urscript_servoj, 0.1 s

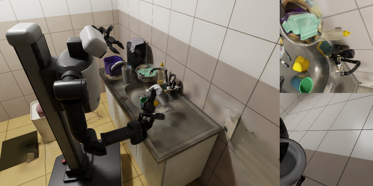R joints -6 -9 14 -92 -71 31 49, 447 45 252, 38 79 48, 62 18 -77, 5. L joints 34 37 80 -121 14 50 -90, 266 561 308, 73 -36 -58, -46 -89 -2, 92. Camera 228 -883 936, 11 79 -60, 99 -13 0
servoj([-0.0998, -0.1614, 0.2512, -1.6118, -1.2305, 0.5464, 0.8565]) # right
rq_move(241) # right
servoj([0.5918, 0.6532, 1.4002, -2.1084, 0.2453, 0.8805, -1.5636]) # left
rq_move(0) # left

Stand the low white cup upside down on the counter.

rq_move(255) # right
servoj([0.5702, 0.6214, 1.3166, -2.1069, 0.3098, 0.8630, -1.4954]) # left
